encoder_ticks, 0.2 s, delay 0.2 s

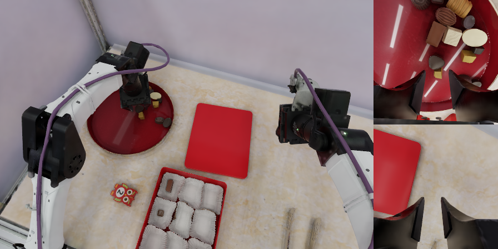R joints 14 122 108 -35 -5 -8, 527 -162 136, 59 26 -76, 40 -92 0, 32. L joints -2 138 123 -59 -9 -28, 510 304 46, 27 15 -95, 47 -88 0, 44. Camera 152 1 750, 43 15 -89, 33 -94 0
2210,3431,3276,1647,1986,1957,32,2030,3619,3450,1380,1948,1730,44

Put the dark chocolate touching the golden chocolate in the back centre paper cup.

2210,3431,3276,1647,1986,1957,32,2033,3635,3427,1431,1935,1714,44
